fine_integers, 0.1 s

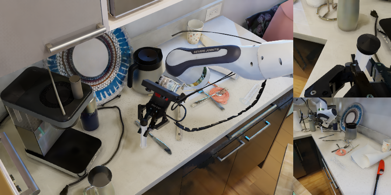R 671 163 131, 12 81 -57, 99 -15 0, 21. Camera 319 825 1100, 31 -61 -72, -89 -46 0
67056,16347,13060,-17815,-15275,-9340,2147

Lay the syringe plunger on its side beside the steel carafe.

67166,16201,13006,-17808,-15717,-9264,0
